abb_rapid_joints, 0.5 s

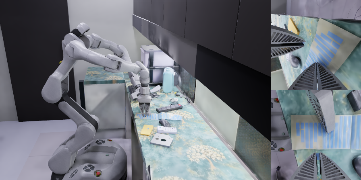R joints 31 -32 -102 -96 23 -62 53, 495 -98 41, 1 0 -100, 100 1 1, 8. L joints -14 51 109 -99 27 -1 -4, 526 -22 17, 40 -67 -62, -32 53 -79, 0. Camera 618 -1758 854, -11 93 -34, 99 12 0
T_ROB_R: MoveAbsJ [30.5,-31.8,-102.3,-96.2,22.8,-62.2,53.1], vmax, fine, tool0;
T_ROB_R: g_MoveTo 8.0;
T_ROB_L: MoveAbsJ [-14.0,50.9,108.6,-98.6,27.1,-0.9,-3.8], vmax, fine, tool0;
T_ROB_L: g_MoveTo 0.0;

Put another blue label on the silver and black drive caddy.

T_ROB_R: MoveAbsJ [33.0,-39.7,-102.2,-96.7,22.7,-60.7,53.8], vmax, fine, tool0;
T_ROB_R: g_MoveTo 2.1;
